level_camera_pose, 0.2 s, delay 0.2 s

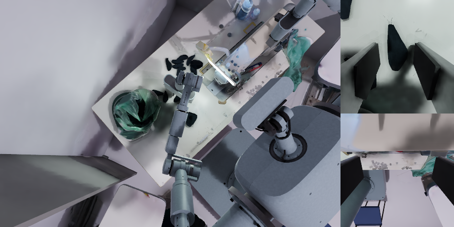R 438 1000 490, 1 100 1, 74 -1 67, 88. L 42 1286 308, 0 100 0, 82 0 -58, 42. Camera 1312, 0 99 17, 100 0 0
R610750373501600501574499567088 L510822327500600500582500442042

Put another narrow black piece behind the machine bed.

L510824326500600500582500443037
